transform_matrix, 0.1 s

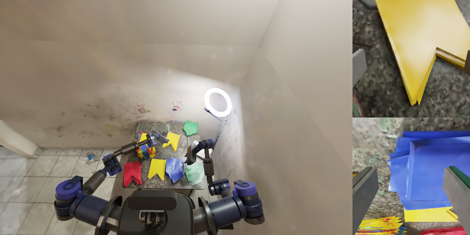R 412 -167 148, 5 31 -95, -99 10 -2, 50. L 635 25 129, 43 -34 -84, -63 -78 0, 78. Camera -96 -66 1356, 63 -1 -78, 1 -100 2
right matrix: -0.090 -0.995 0.047 0.412 -0.946 0.100 0.309 -0.167 -0.312 -0.017 -0.950 0.148; gripper: 0.050
left matrix: 0.650 -0.629 0.426 0.635 -0.527 -0.777 -0.344 0.025 0.547 -0.001 -0.837 0.129; gripper: 0.078

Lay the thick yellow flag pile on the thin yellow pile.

right matrix: -0.089 -0.995 0.048 0.412 -0.946 0.100 0.309 -0.167 -0.312 -0.018 -0.950 0.148
left matrix: 0.655 -0.636 0.408 0.636 -0.542 -0.772 -0.333 0.025 0.527 -0.003 -0.850 0.123
